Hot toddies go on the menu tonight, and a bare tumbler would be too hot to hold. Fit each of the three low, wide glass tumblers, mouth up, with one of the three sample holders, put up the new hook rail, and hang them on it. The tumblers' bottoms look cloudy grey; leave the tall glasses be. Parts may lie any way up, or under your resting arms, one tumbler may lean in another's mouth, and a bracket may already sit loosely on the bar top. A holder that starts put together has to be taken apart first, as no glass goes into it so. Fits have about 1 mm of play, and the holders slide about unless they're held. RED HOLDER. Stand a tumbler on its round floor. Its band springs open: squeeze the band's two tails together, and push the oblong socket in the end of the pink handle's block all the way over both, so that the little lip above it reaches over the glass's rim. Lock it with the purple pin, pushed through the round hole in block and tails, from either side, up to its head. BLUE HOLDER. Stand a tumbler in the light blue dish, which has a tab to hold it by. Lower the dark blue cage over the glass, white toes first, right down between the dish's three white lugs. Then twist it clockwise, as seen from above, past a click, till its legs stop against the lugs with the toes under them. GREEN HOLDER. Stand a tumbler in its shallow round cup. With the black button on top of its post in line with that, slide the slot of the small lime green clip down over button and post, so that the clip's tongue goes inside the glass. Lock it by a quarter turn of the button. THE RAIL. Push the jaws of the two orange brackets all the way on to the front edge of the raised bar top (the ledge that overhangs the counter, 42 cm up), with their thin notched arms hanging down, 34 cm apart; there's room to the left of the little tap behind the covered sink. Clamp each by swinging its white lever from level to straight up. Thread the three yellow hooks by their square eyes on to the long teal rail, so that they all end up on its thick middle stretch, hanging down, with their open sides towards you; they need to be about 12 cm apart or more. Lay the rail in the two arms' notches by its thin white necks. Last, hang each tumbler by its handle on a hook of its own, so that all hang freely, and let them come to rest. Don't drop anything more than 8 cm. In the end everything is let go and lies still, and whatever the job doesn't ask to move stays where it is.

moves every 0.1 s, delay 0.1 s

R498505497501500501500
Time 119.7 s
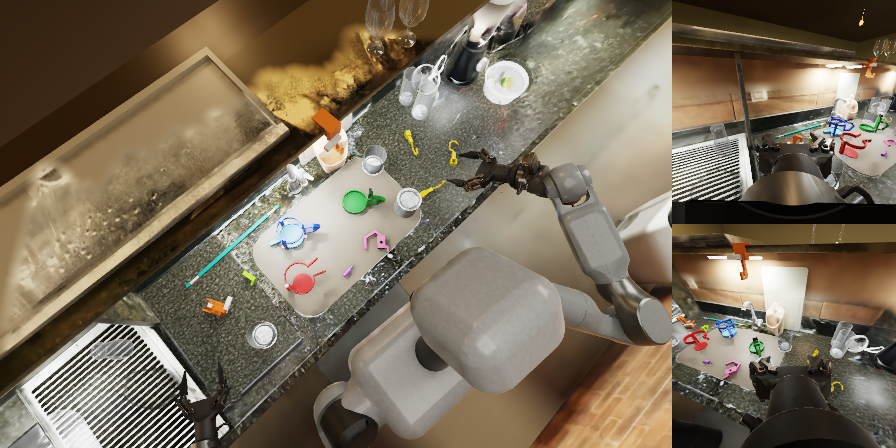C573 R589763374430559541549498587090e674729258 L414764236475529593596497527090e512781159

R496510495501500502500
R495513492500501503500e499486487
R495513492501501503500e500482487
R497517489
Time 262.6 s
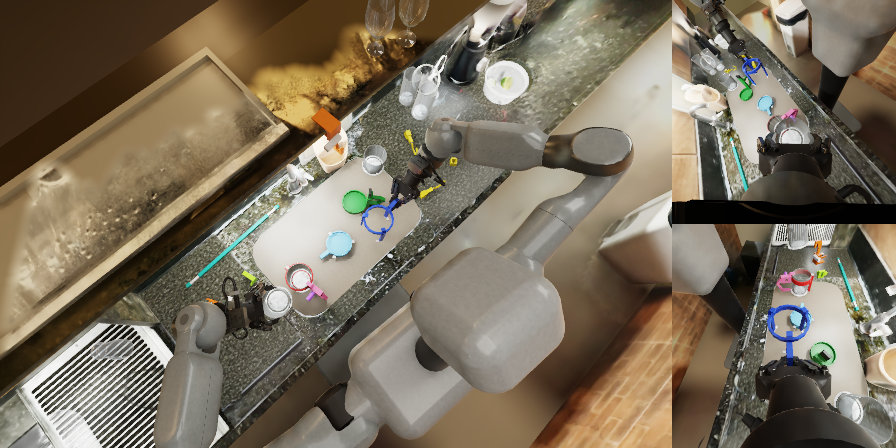C573 R547793350465586464427500569012e643681341 L465770278544586526518519404079e436678174

L521498531502501501490
L512499519
L515499517500502500490
L519499525
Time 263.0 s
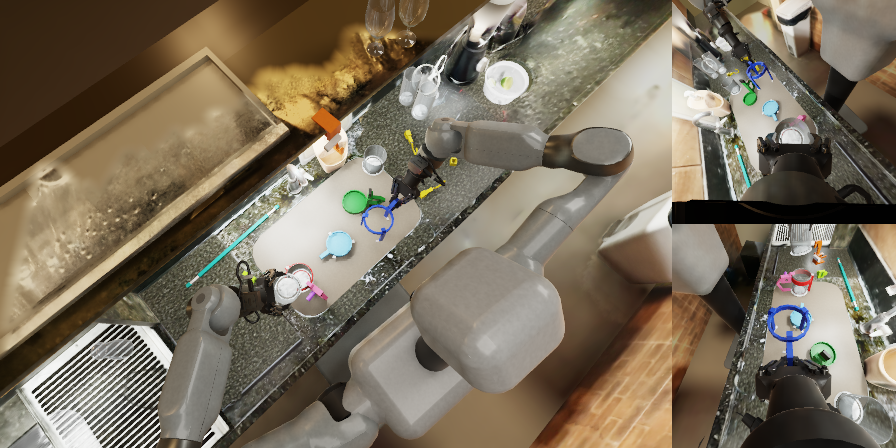C573 R547793350465586464427500569012e643681341 L472770287544586526517520404079e433673186

L520498531
L511499519e495498521
L512499519501502501490e495501521
L517499527
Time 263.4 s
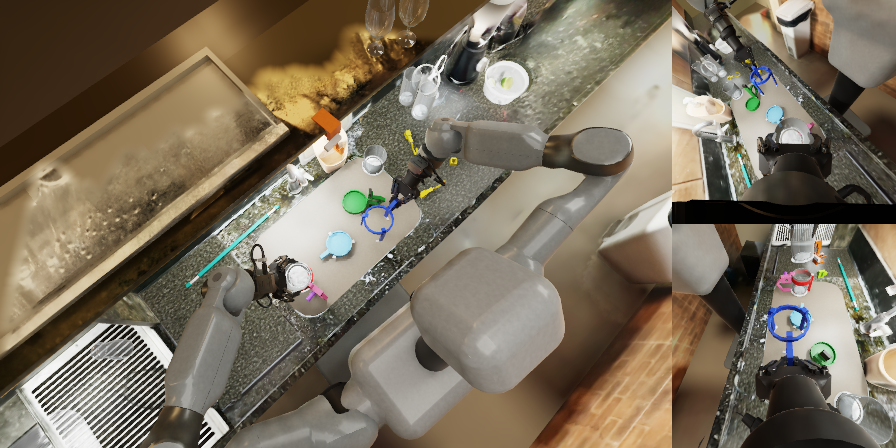C573 R547793350465586464427500569012e643681341 L479770296544586525516520403079e432669199

L521498532500502500490
L511498520
L510501521500501500490e497503525
L516504527499502500490e497504535
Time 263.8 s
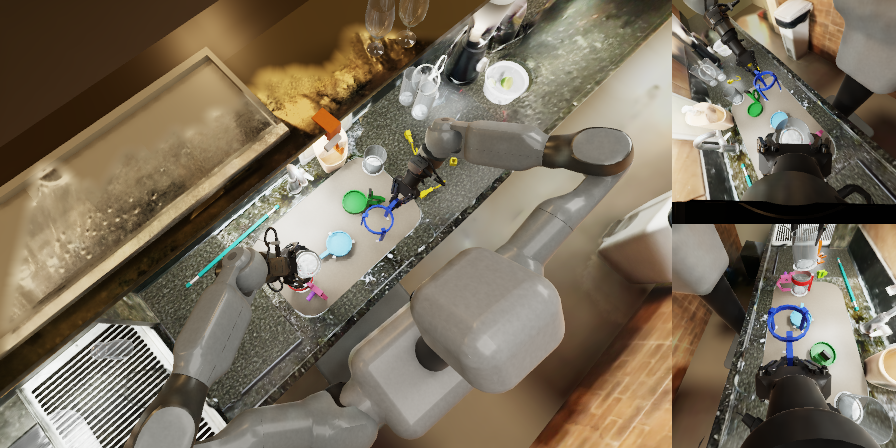C573 R547793350465586464427500569012e643681341 L485771305545586523513519403079e432667212

L521506531499503500490
L511502521
L507511516497503499490
L509522518494505499490
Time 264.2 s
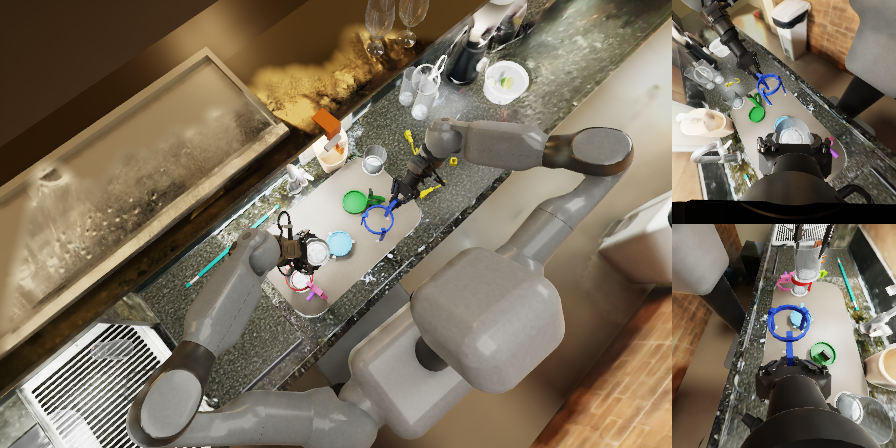C573 R547793350465586464427500569012e643681341 L491774313546587518509516402079e432668226

L511525519494506499490
L506513513497503499490e499514524
L502512509497502499490e497516516
L501515506497503499490
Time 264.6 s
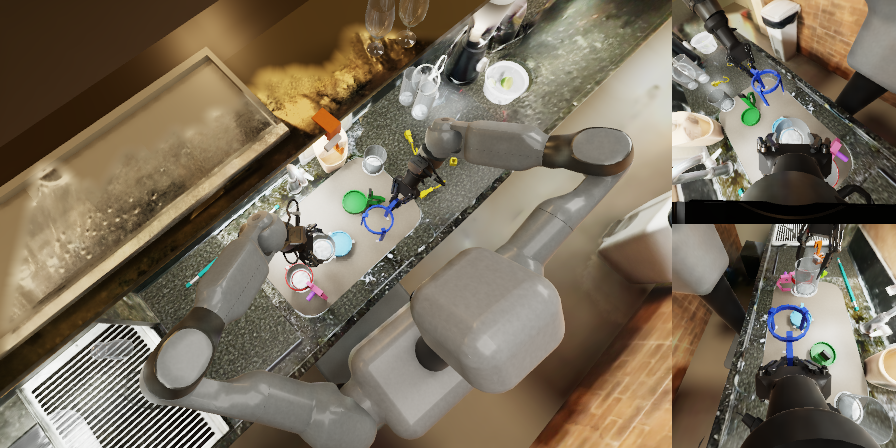C573 R547793350465586464427500569012e643681341 L495782317548587509503508400079e433673239

L501515505497503499490
L500511504497502500490
L500509504498502500490
L500507504498502499490
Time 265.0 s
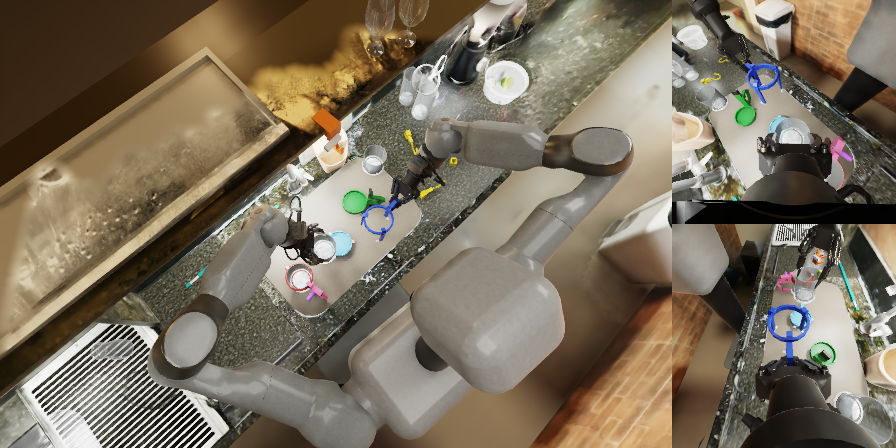C573 R547793350465586464427500569012e643681341 L496788318549587503499504400079e433677245

L499506503
L499505503499501500490
L500504503
L500503503e499507503
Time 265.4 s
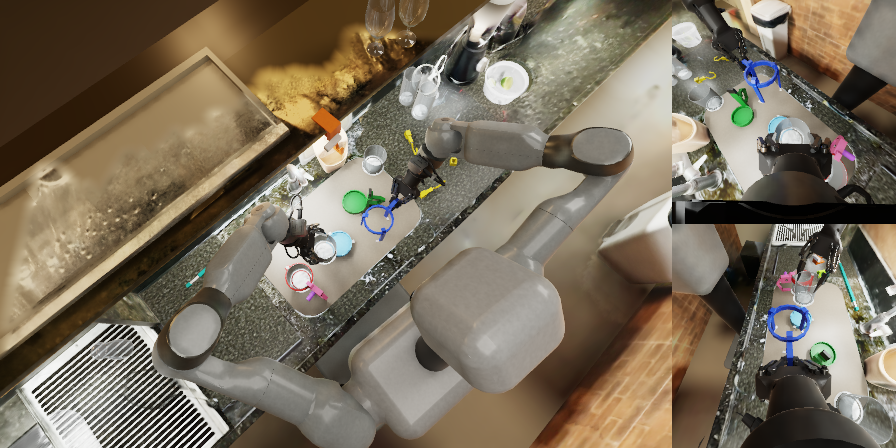C573 R547793350465586464427500569012e643681341 L496791319549587500497501400079e434679248

L499503502499501500490e498507503
L500502502
L500500504
L500499503
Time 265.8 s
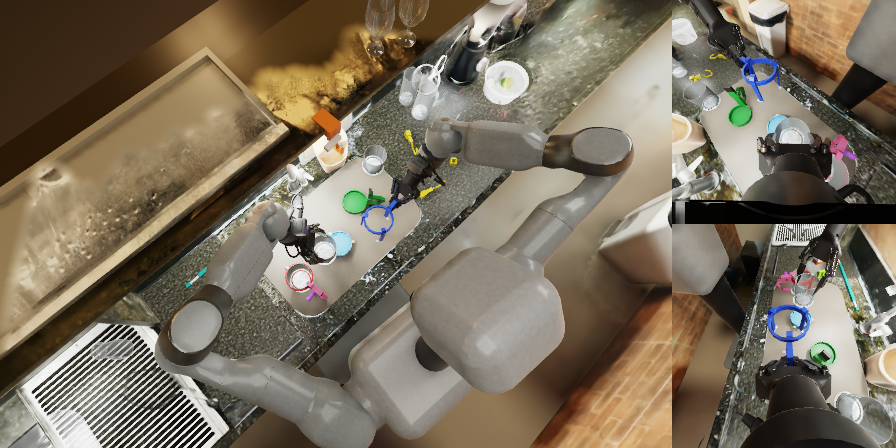C573 R547793350465586464427500569012e643681341 L496793319549587498496500400079e434680249

L500498503
L500498502
L500498502
L500498502
L500498502
L499499502
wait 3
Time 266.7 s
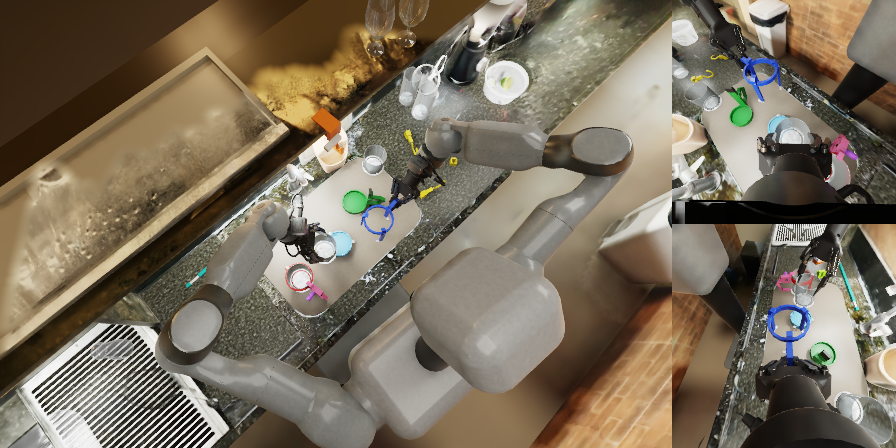C573 R547793350465586464427500569012e643681341 L496792319549587498496500400079e434681251

hold
L508502506
L517505512
L522507515
L520507514499500499490
L518507514e502518515
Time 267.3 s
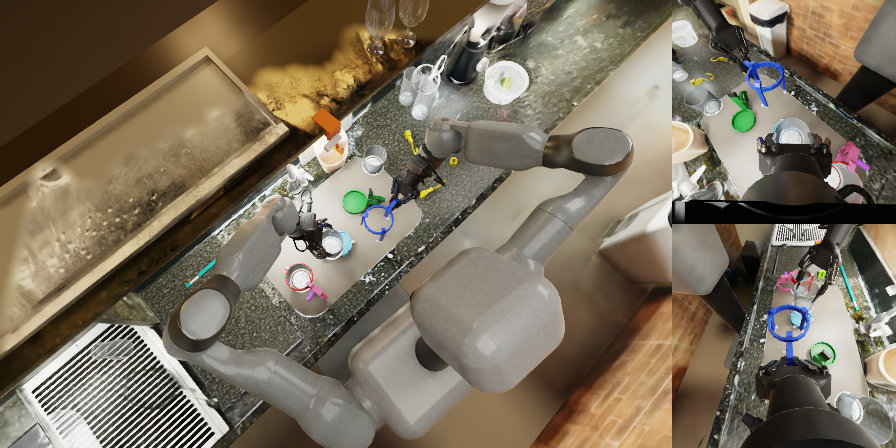C573 R547793350465586464427500569012e643681341 L503794324550587498496500400079e436683256

L516506513e500519512
L513505509
L507507504
L501510501
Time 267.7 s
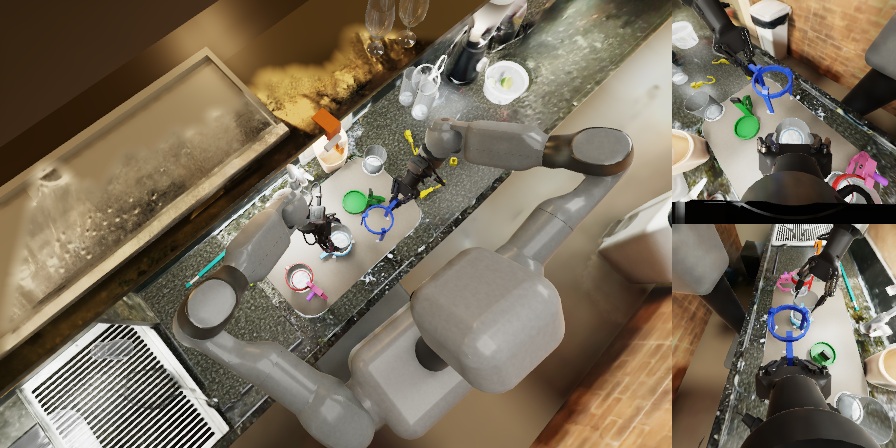C573 R547793350465586464427500569012e643681341 L508796328550587498496500400079e437688260

L499509500e496512499
L499508500e495513498
L500506499
L500506499
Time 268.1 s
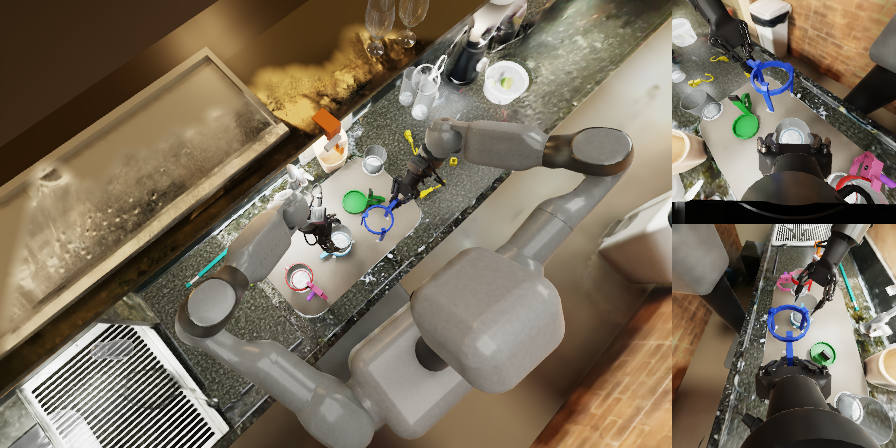C573 R547793350465586464427500569012e643681341 L508800328550587498496500400079e437691261

L499505498
L498504497
L498505497
L500506498e495510497
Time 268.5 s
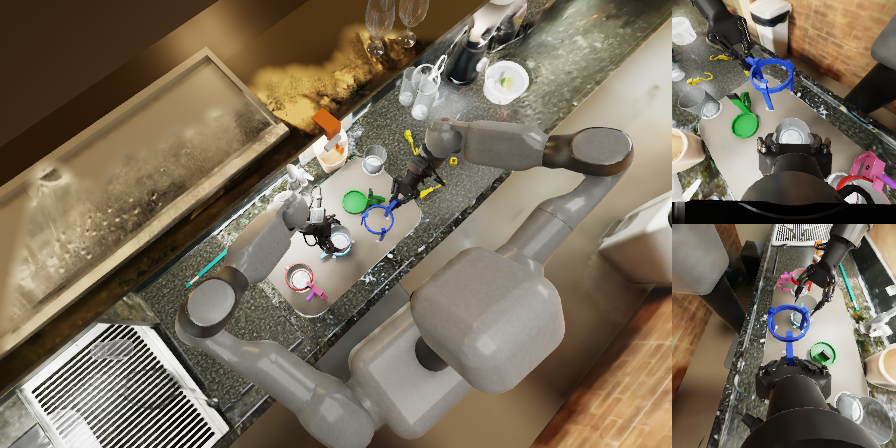C573 R547793350465586464427500569012e643681341 L508801328550587498496500400079e436693261

L501505498e495511497
L501502498
hold
hold
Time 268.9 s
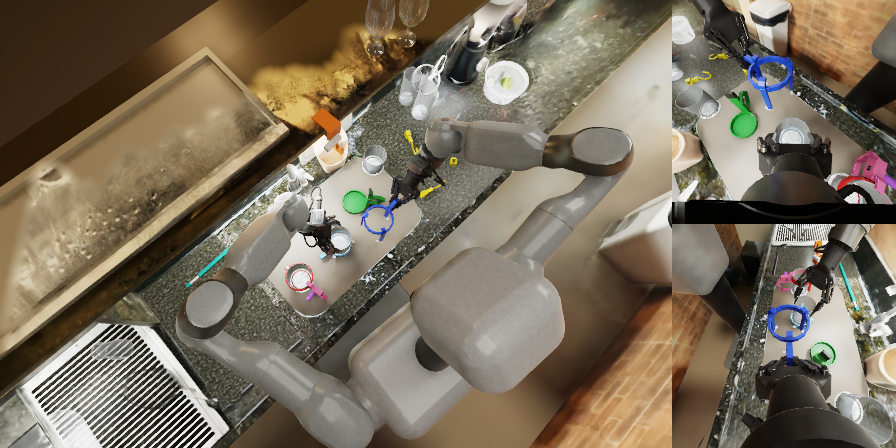C573 R547793350465586464427500569012e643681341 L508802328550587498496500400079e435695260

hold
L500501499500500500514
L500500499500500500512
L500500499500500500510
hold
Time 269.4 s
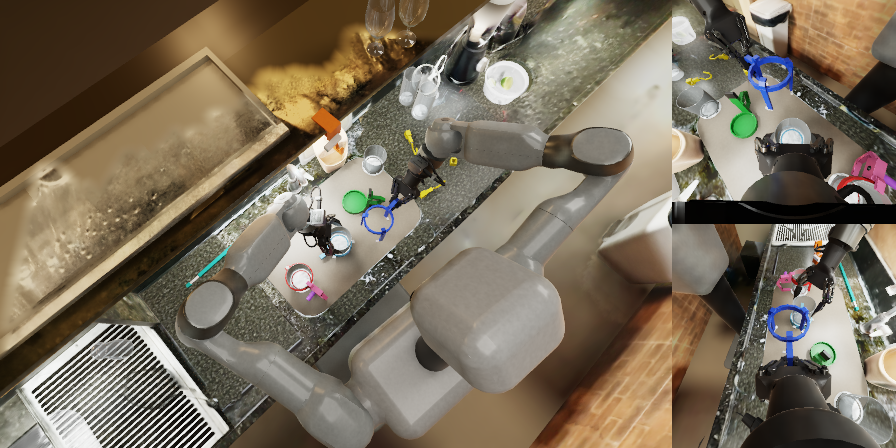C573 R547793350465586464427500569012e643681341 L508802328550587498496500400089e435695260

hold
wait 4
L499495500
L498489501
L498485501
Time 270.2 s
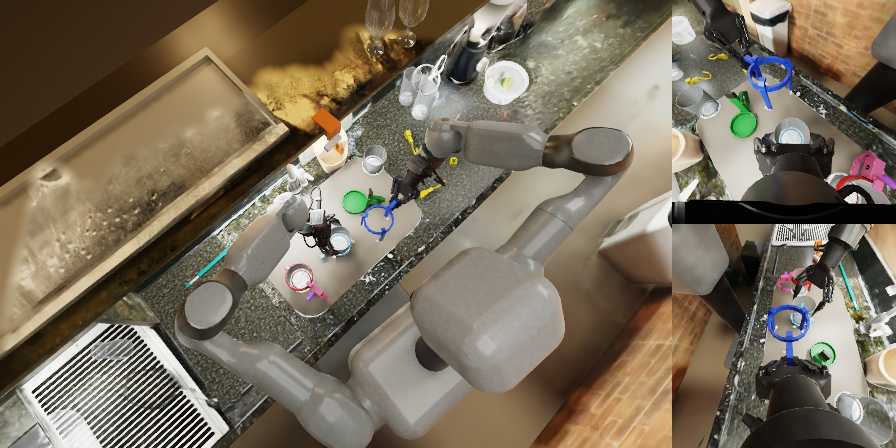C573 R547793350465586464427500569012e643681341 L507800328550587498496500400089e435694259

Re505509500 L498484501
Re506511500 L499489500e496501495
R496494499 L498495499500498500500e495504493
R496489499 L498499497499496500500
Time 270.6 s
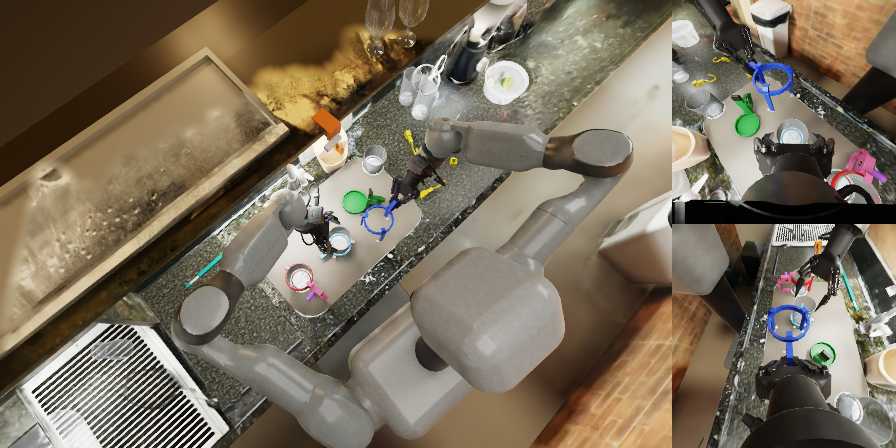C573 R546792350465586463427500569012e644683340 L506796328549587499497500400089e434693257

R494485499 L497500497499495501500
R494485498500498500490 L497499497500495501500
R495485498 L496499496500495501500
R495485499 L496499496499495501500
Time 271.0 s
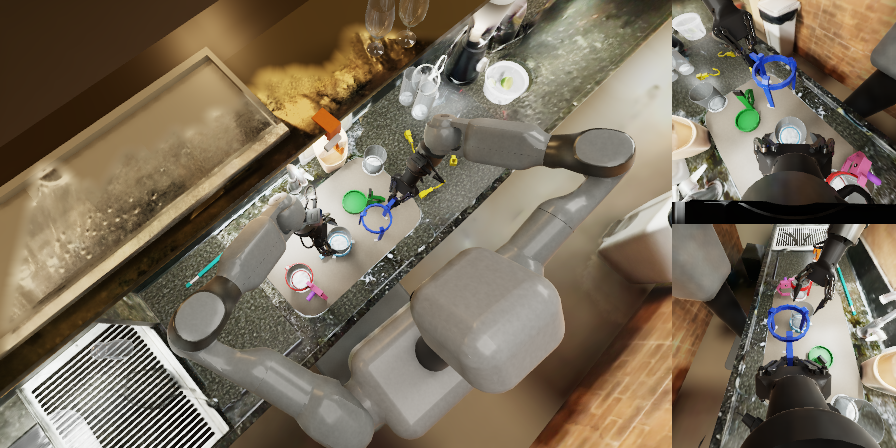C573 R544787349466586462426500568012e643681340 L504796327548588502505499400089e432692254

R496488500 L497499497500496501500
R494488500501498499490 L497501498500496501500
R493487498 L497504497499495501500
R492487499e496498502 L496505496499494501500
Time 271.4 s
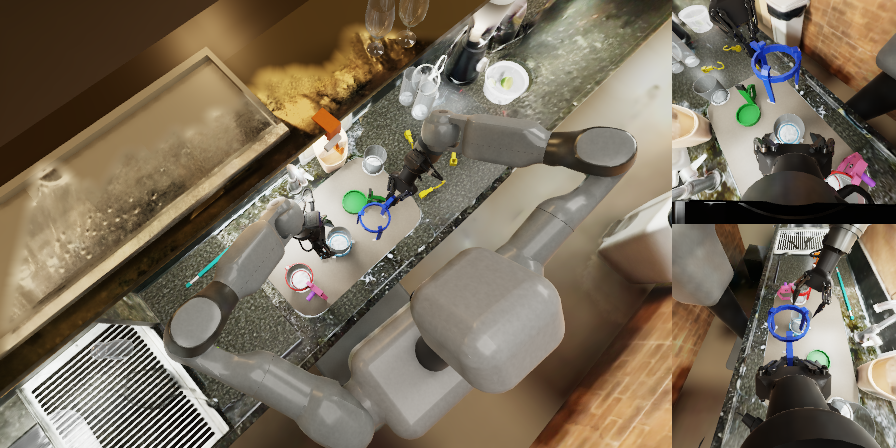C573 R542782349467586462425500567012e642678340 L502796326546589505512499401089e431692252

R493488498500498500490e497499502 L496504495500494501500
R492487498 L497504496500495501500
R493487499 L497504496499495501500
R494490499500499499490 L497503497499496501500e496505495
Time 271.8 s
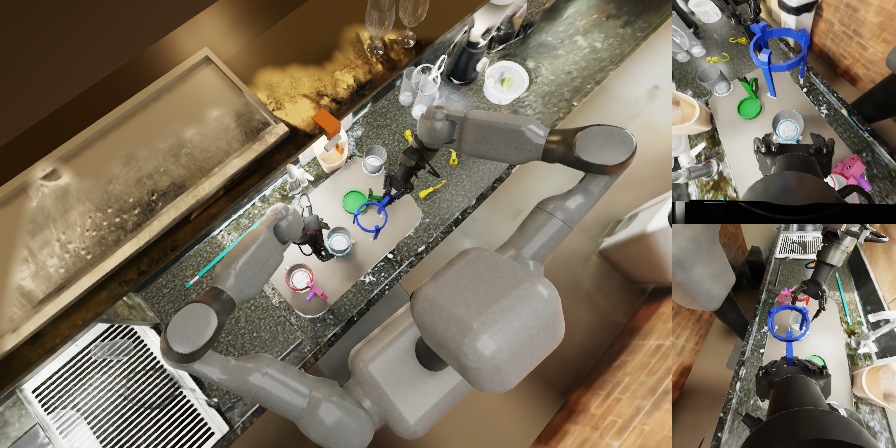C573 R538777348467586462424500565012e639676341 L500798324544590508520499402089e429692249

R492494498500498499490 L497504497500496501500e496505494
R489497498501498500490 L498504497500495501500
R487498497501497500490 L498504495499494501500
R486498496 L497504495499494501500
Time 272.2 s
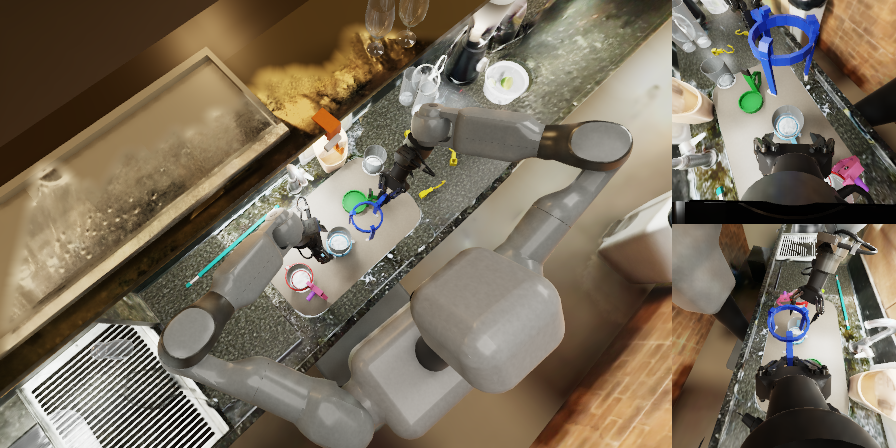C573 R534775347468586461423500563012e635673342 L498800323541591511528499404089e428694247

R486499496500498499490 L497505496499495501500
R487499496500498499490 L497505496499495501500
R491499498 L498504496500496501500e502491499
R490500498500498500490 L497504496500496501500e503489500
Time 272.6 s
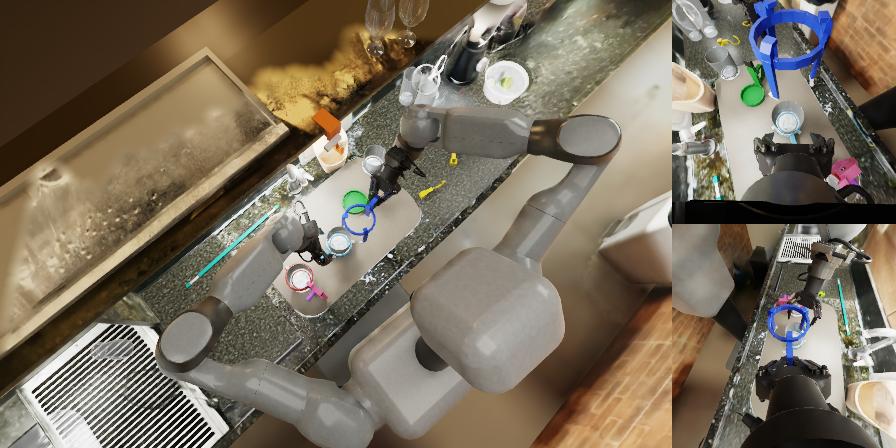C573 R529775345470587460421501561012e629670344 L497802322539591513535498406089e427693245

R488502498500497500490 L496504496499495501500
R487503497 L496505496499494501500
R487504496500498499490 L496505496499494501500
R487503496500498500490 L497505495499495501500e504489502
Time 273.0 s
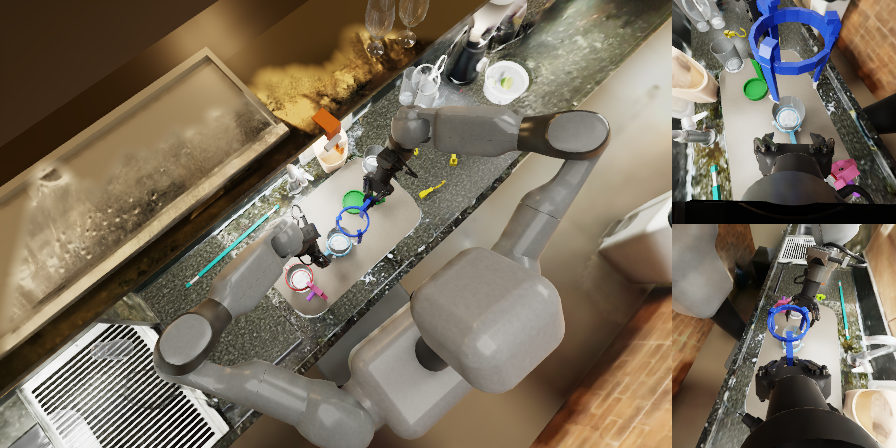C573 R524776344471586459419501559012e623669347 L495803321536592515543499410089e428691244

R488503497500498500490 L497504496500496501500e506485504
R490502498500498500490 L496503497500497502500
R492504499 L498503497499496501500
R494506499500498499490 L499503498499496501500
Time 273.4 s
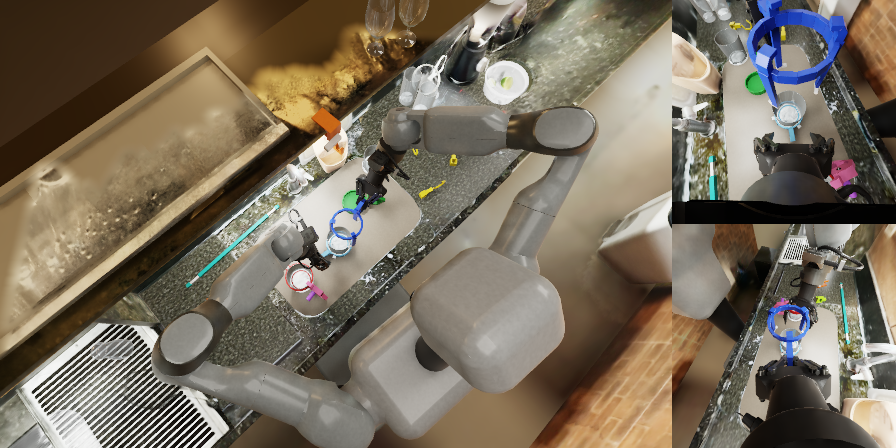C573 R519777343471586458418500557012e618668348 L493805320533593517548499412089e429687244

R496507498 L499503498500497501500e507486505
R496506499 L499502498500498500500e509481507
R497505499 L497502498500498501500
R497504499500499500490 L497502499
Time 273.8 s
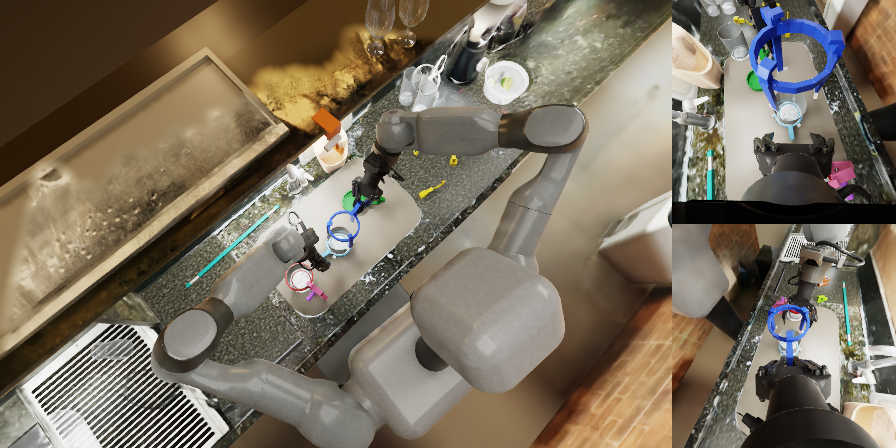C573 R518780342473586458417501556012e614668350 L492806319531593518552499415089e431683246

R497504499 L500502498499498500500e507489505
R497503500 L499502498e509486507
R498503500 L498501499500499502500
R497503500501499500490 L498502499500498501500
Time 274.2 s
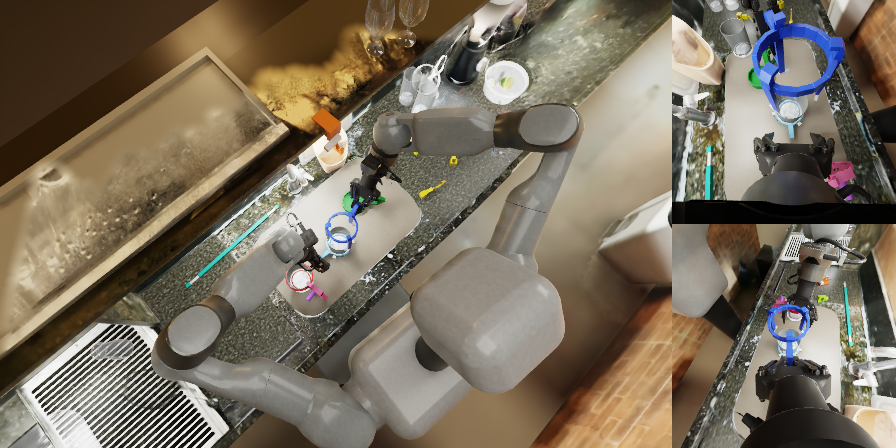C573 R516782342473586458417501555012e612669351 L491806319530594519554499416089e433680247

R497503500 L500502498500498500500
R497503500 L499502499e508488506
R498504500 L499502498500498500500e511485508
R498504500500499500490 L497501499500498502500
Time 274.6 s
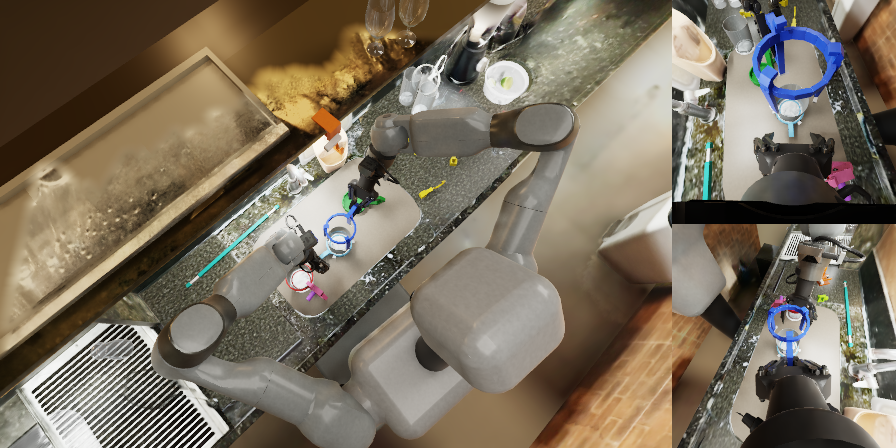C573 R515783342473587458416501555012e610669351 L491807318529594520557499418089e434678248

R498503500 L499502498
R498503500 L500502499499499500500
R498502500 Le507492506
Le507492505
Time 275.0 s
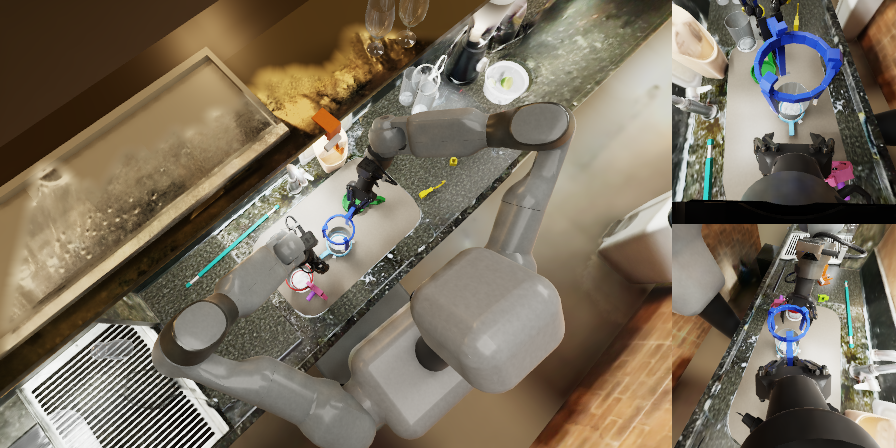C573 R514785341473586457416501554012e609669352 L491808317529594519558498419089e435676249

L498499502
hold
hold
hold
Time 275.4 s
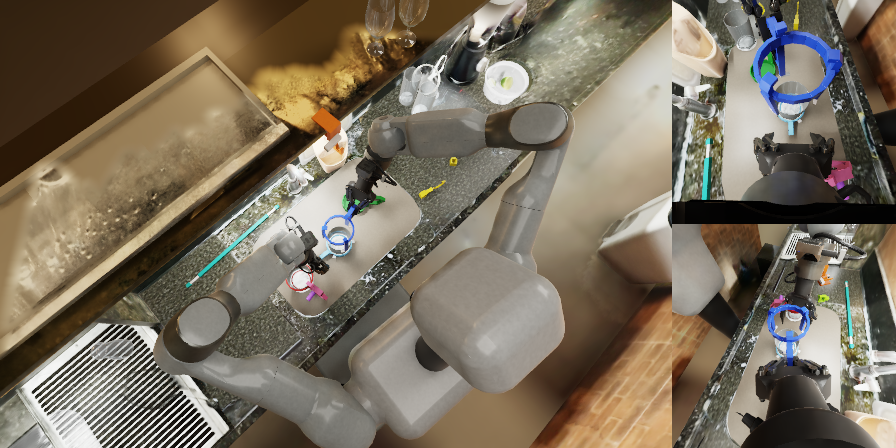C573 R514784341473586458416500554012e609670352 L490808317528594519558499419089e437675250

hold
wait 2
R500502501500498500490
R500503502500496500490
R500509501500497500490
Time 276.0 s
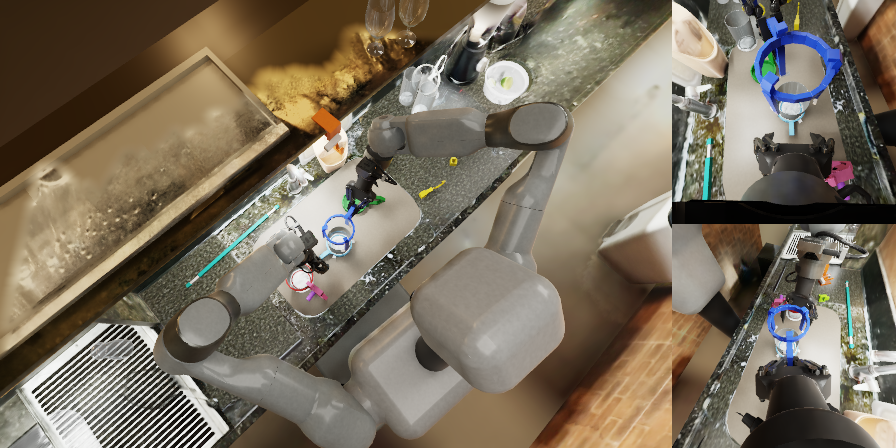C573 R514785342474587457415501552012e608670353 L490807318528594519558499419089e437675250

R500513500
R500512499
R500512500
R500514500
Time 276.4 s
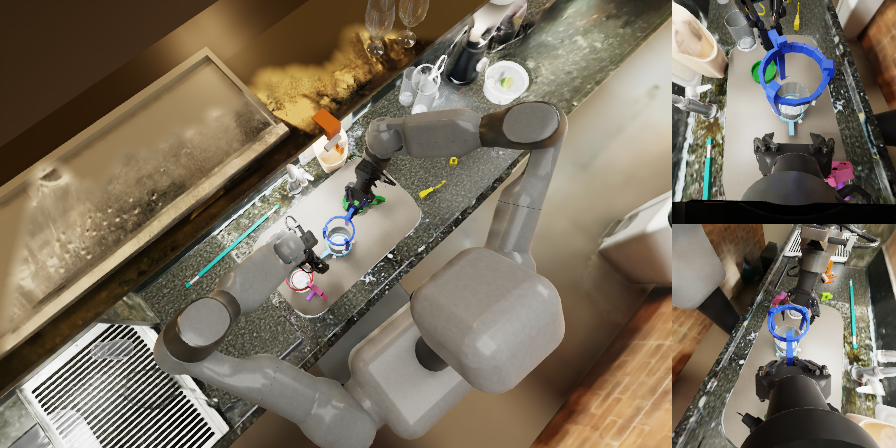C573 R514789342475587457414500551012e606672354 L490807318528594519558499419089e437675250

R501514499
R502511499
R501509500
R501509500
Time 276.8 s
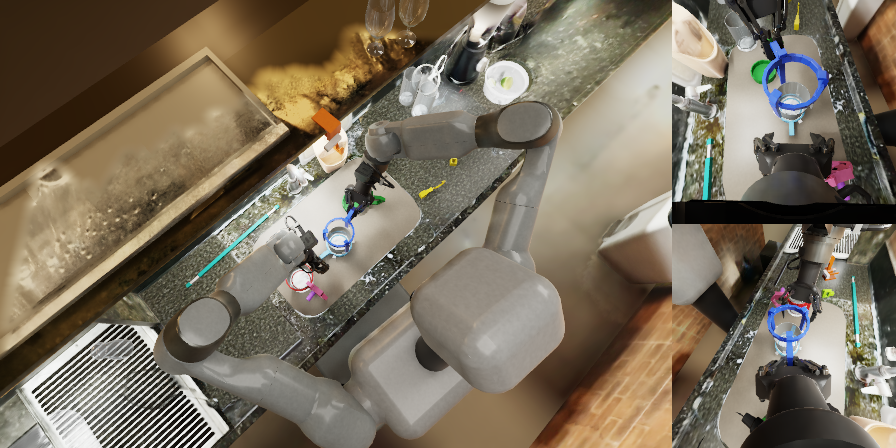C573 R514794342475586457414500551012e605674355 L490807318528594519558499419089e437675250

R501510500
R501509500
R501508500
R501507499
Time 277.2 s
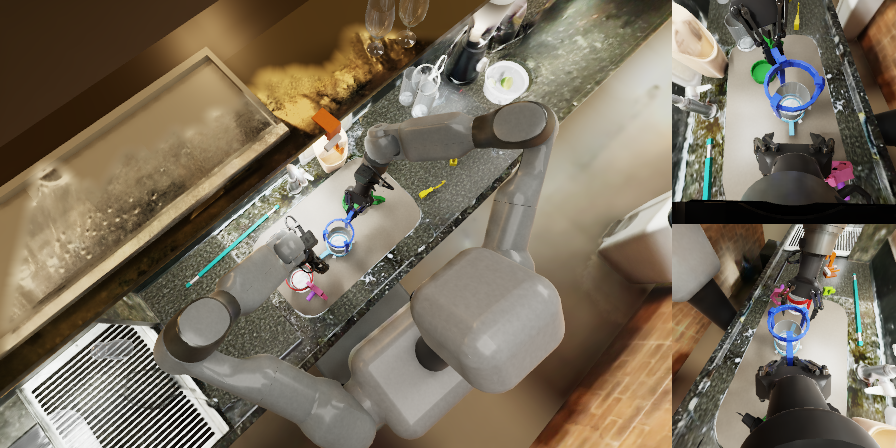C573 R514797342475587457414500551012e604675356 L490807318528594519558499419089e437675250

R501506499
R501506499
R501506500
R501506500
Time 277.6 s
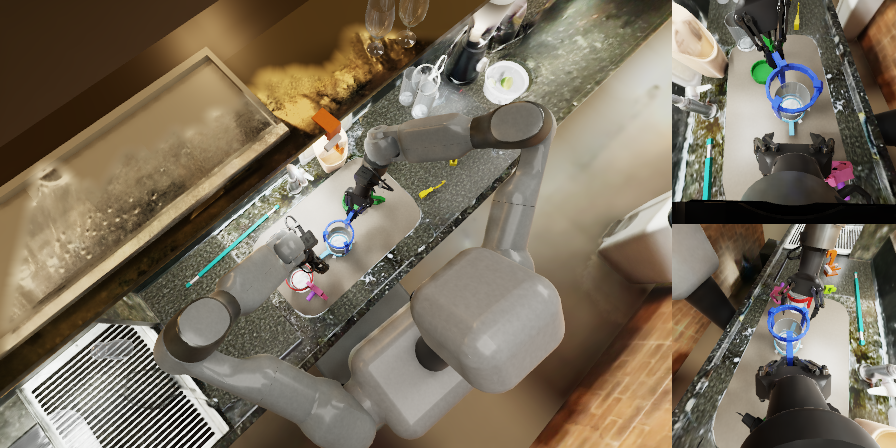C573 R514799342475586457414500551012e603676356 L490807318528594519558499419089e437675250

R500506500
R500506500
R501506500
R501506499
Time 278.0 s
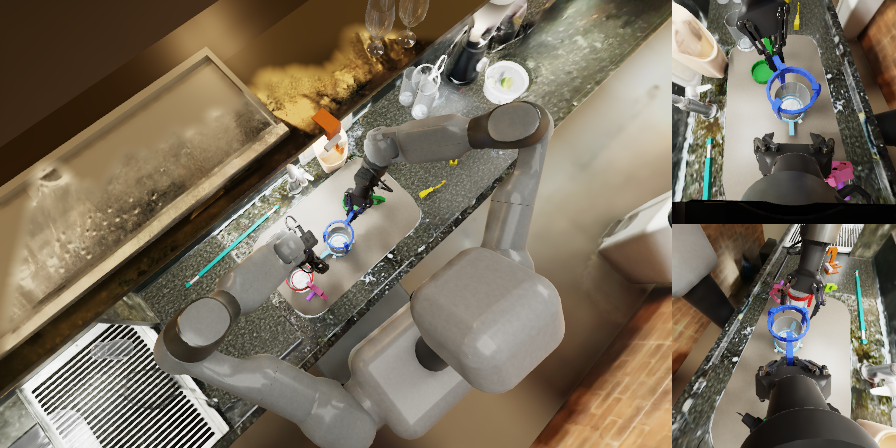C573 R514801342475587457414500551012e602677357 L490807318528594519558499419089e437675250

R501506499
R501506499
R501506500
R501504500
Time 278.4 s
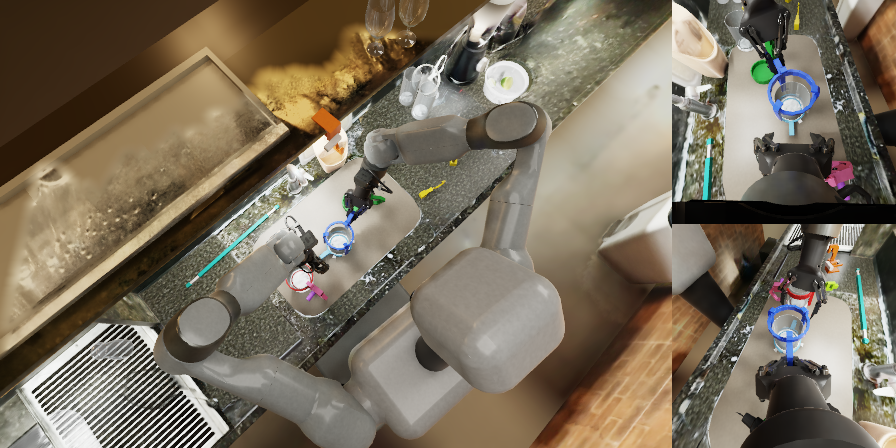C573 R514803342475586457414500551012e601677357 L490807318528594519558499419089e437675250

hold
hold
hold
R499500499502499499490
R499499498504499498490
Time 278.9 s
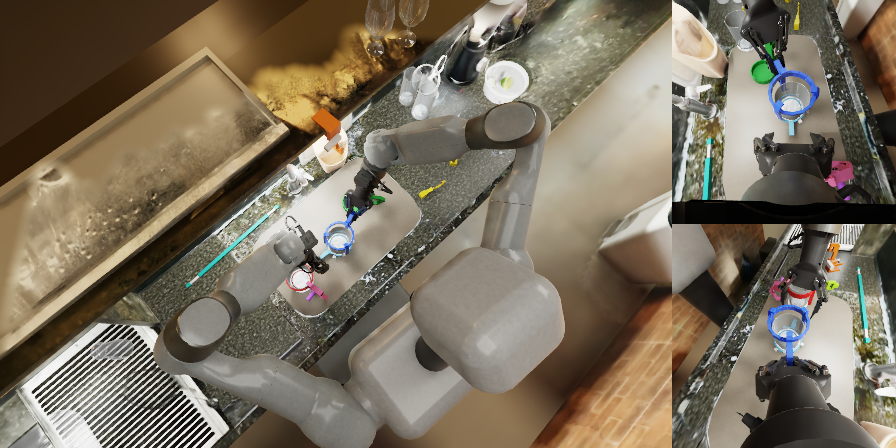C573 R514803342475587458414500551012e600677357 L490807318528594519558499419089e437675250

R498497496505499497490
R498497495505500497490
R498499496
R499502496
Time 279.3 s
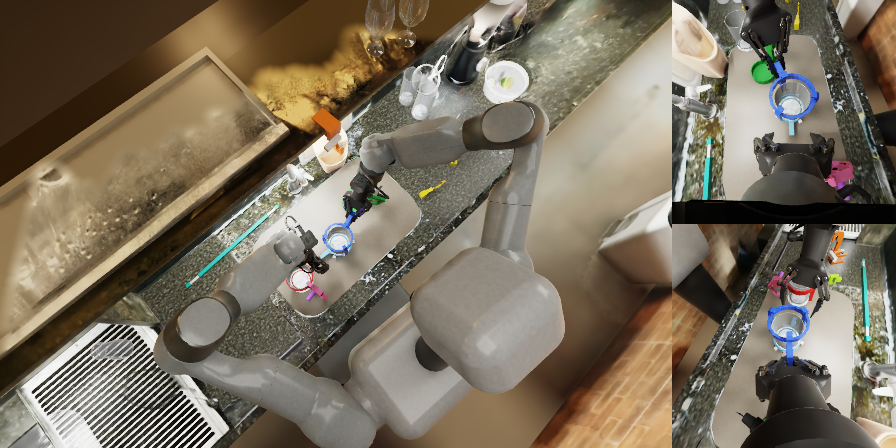C573 R514803341479590463414501551012e598675356 L490807318528594519558499419089e437675250

R499504498
R500505498
R500503499
R500502499
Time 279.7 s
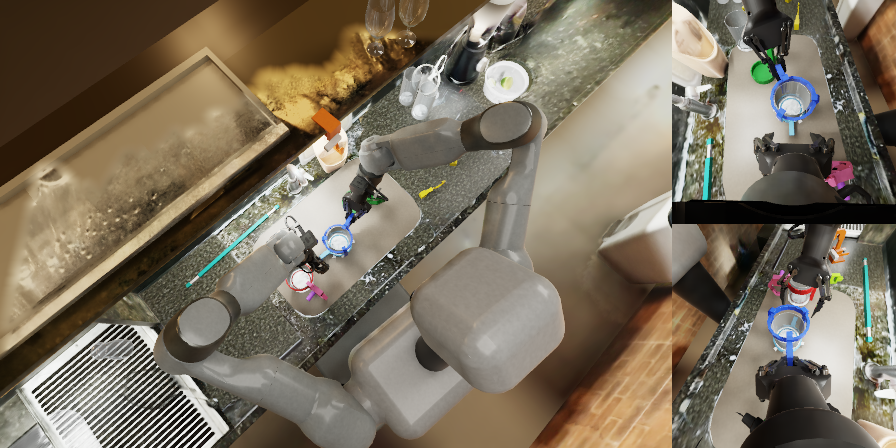C573 R513805341479590463414500551012e597675357 L490807318528594519558499419089e437675250

R501501500
R501500502499499501490
R502500503
R503501504
